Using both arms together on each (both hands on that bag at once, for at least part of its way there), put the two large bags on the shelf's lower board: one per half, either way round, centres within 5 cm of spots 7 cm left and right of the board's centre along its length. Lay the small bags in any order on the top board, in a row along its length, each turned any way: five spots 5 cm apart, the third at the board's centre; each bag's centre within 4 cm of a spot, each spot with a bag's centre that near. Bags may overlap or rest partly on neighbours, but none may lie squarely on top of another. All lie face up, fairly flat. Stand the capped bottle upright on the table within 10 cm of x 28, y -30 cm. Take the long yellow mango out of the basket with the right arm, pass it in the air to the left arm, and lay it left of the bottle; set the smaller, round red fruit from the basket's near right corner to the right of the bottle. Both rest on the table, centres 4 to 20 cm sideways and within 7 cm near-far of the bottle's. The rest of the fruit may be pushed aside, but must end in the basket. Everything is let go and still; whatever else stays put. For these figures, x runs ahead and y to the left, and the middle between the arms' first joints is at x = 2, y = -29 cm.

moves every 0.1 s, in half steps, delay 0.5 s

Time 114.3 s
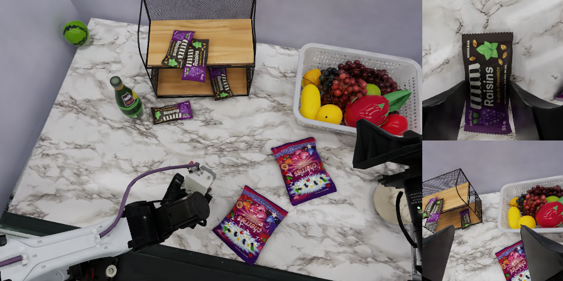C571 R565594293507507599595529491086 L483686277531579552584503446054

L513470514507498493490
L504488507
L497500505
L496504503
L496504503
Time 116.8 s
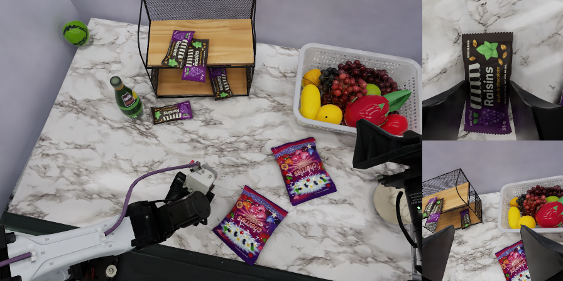C571 R565594293507507599595529491086 L486688279534576555584502446054

L499504496
hold
hold
hold
L487478494498500509500
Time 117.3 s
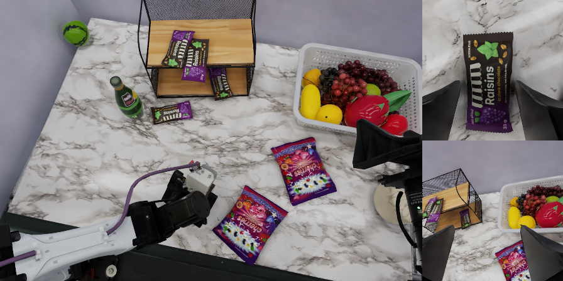C571 R565594293507507599595529491086 L486689279534576556585501447072

L473454489495502515500
L484412509502500508488
L500370533507498496488
L501360579516490489491
L487372611520482490500
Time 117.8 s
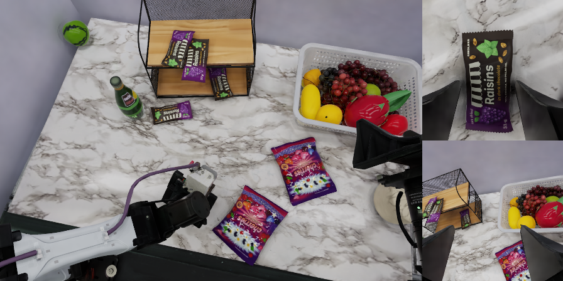C571 R565594293507507599595529491086 L485689279534576555584501446072

L468396629521476494500
L463406632520474496500
L467404633522474496500
L472402636524476495500
L474414634522476498500
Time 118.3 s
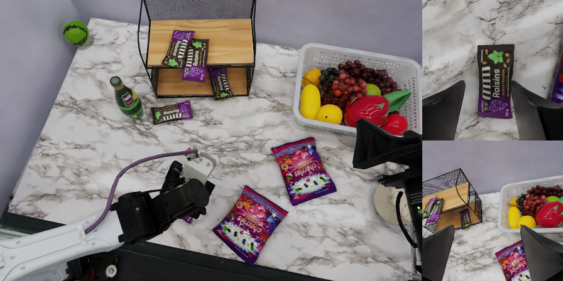C571 R565594293507507599595529491086 L485674286533574558587501450061

L475420629518478498500
L485430617516484499500
L494438601512490500500
L501450586508494500500
L509456576506498501500
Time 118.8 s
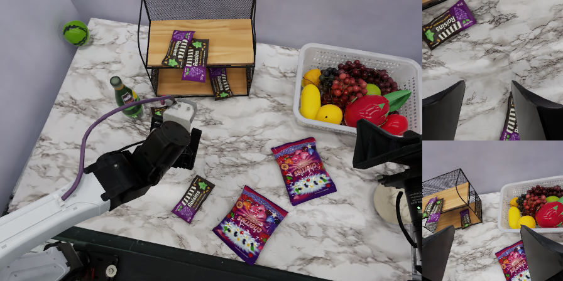C571 R565594293507507599595529491086 L479658312525565572595500468061

L510468549
L506476521
L502482502
L504482499
L504480501
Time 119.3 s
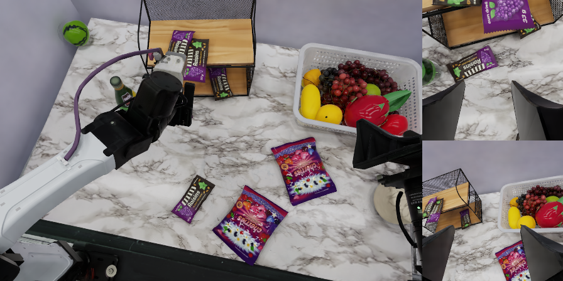C571 R565594293507507599595529491086 L476648334517559579598500479061

L504480501
L504480501
L502486502
L502492500
L502496498
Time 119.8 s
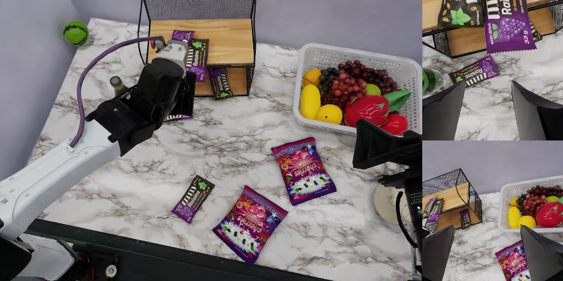C571 R565594293507507599595529491086 L477647338516558579598500479061

L502496498
L502496500
L500496500
L500496500
L500496500
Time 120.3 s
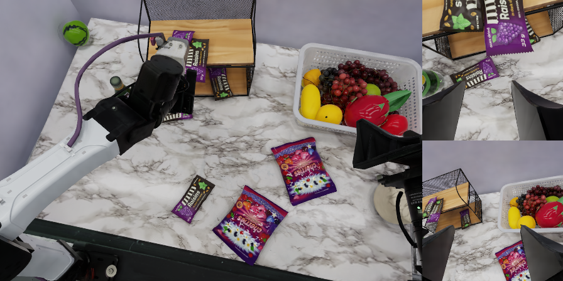C571 R565594293507507599595529491086 L477645339517558580598501479061

L500496500
L500496500
hold
L500496500
L503496516
L506498531
L509498545
L506514552
L501528549493500505500
L502530540493500505500
L501526536493500505500
L501524535493500505500
L501524535493500505500
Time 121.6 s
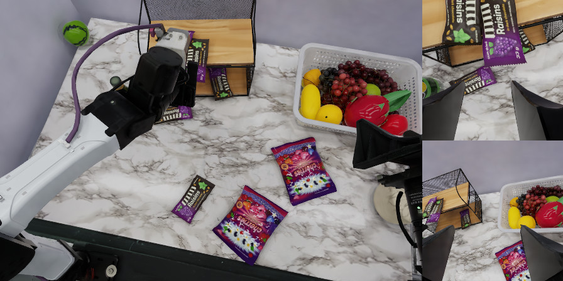C571 R565594293507507599595529491086 L479641343519555581598499478061

L499528535493500505500
L498530533493500505500
L498530533493500505500
L499530535493500505500
L499528537493500505500
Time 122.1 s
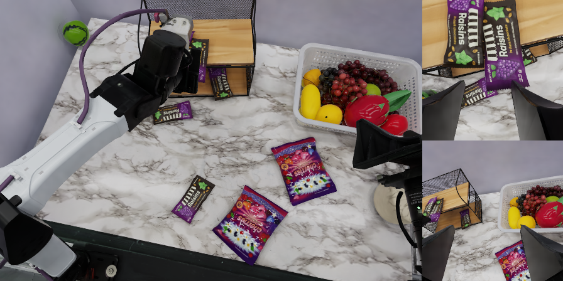C571 R565594293507507599595529491086 L480641351518555581598499479061

L499528537495500503500
L499526537
L498528523495500503500
L497528515495500505500
L495530505495500505500
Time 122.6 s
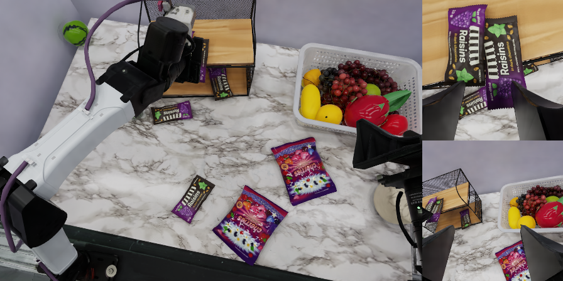C571 R565594293507507599595529491086 L481641357518556581598500479061

L496528503495500505500
L496528503495500503500
L496528503495500503500
L496528503495500503500
L496524503
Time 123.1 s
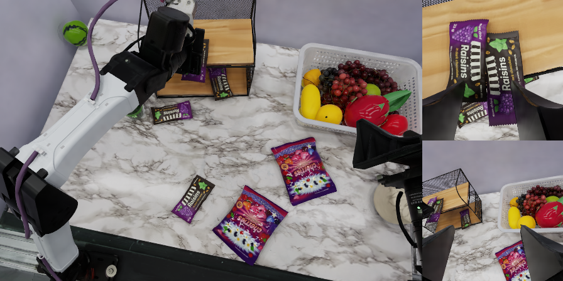C571 R565594293507507599595529491086 L482641362518555581598499479061

L496516501
L496506501
hold
L498502498
hold
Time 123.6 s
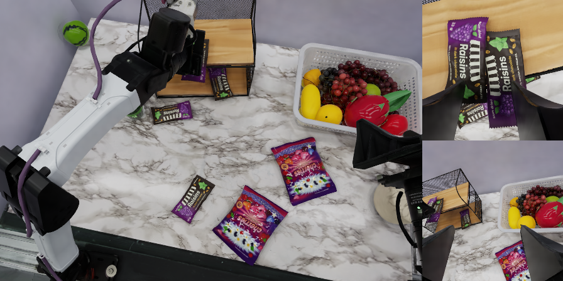C571 R565594293507507599595529491086 L482643362517557581598500479061

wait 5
L500506500
L502512502502500500500
L500520500
L500528498500500500500
L499526496
L496524493
L494524499493492504500
L491526508493486505500
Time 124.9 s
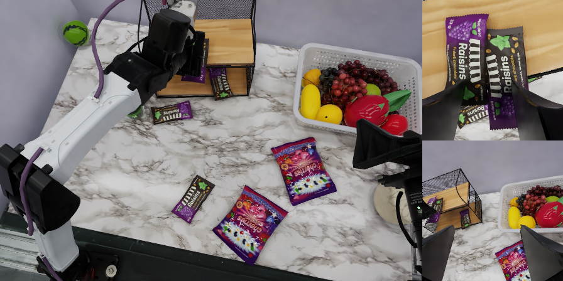C571 R565594293507507599595529491086 L481644363517557580598500479061

L493526516493482505500
L494528524495480503500
L496530523495478503500
L496530523495478503500
L498530523495478503500
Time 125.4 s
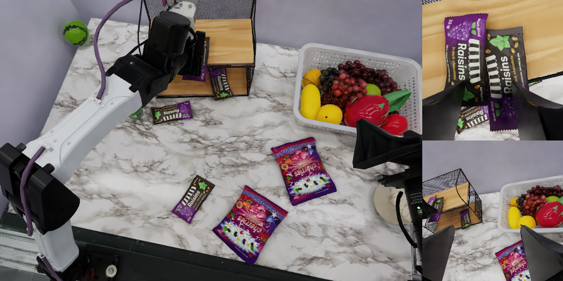C571 R565594293507507599595529491086 L482644364518555582598500479061

L498530523493480504500
L500534518491482504500
L500538512489484506500
L498520500489488506500
L496502489489490506500
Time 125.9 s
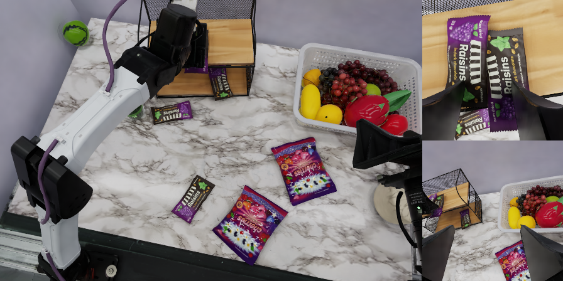C571 R565594293507507599595529491086 L482644370510554584599501488061

L500478488492492502500
L505456493500494498500
L504460497503494495500
L503472495503494495500
L501488494502494498500
